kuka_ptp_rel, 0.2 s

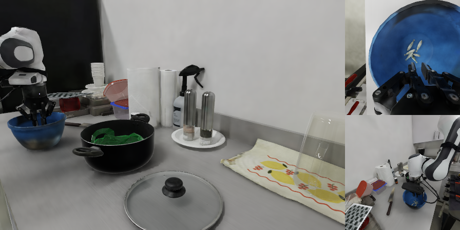R joints 33 26 2 -133 -3 157 120, 423 302 86, -1 2 -100, 99 13 -1, 21. Camera 239 -596 368, 68 68 -29, 71 -70 2

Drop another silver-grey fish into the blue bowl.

PTP_REL {A1 -2.68, A2 -3.11, A3 0.49, A4 -0.32, A5 1.17, A6 -2.63, A7 -1.94}
GRIP(21.6)
